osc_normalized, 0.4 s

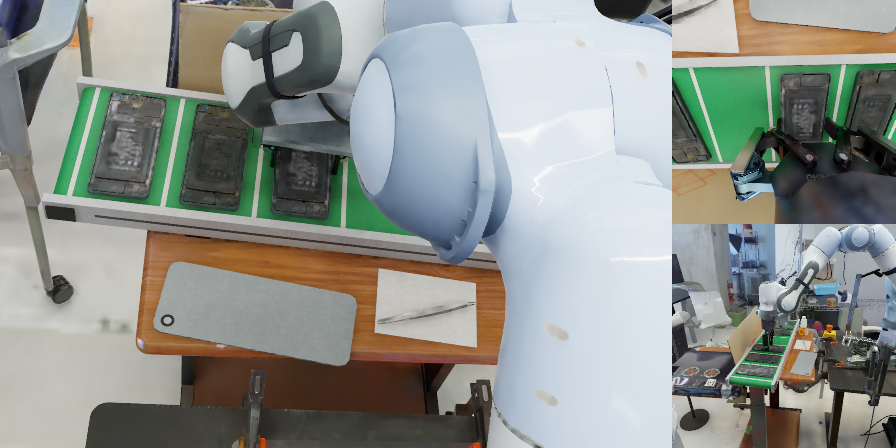R 654 51 48, 1 0 -100, 13 99 0, 75. Camera 1 200 893, 54 -18 -82, -9 -98 15

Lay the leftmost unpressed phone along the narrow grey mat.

[-0.010, 0.002, 0.050, -0.001, 0.014, 0.001, -1.00]
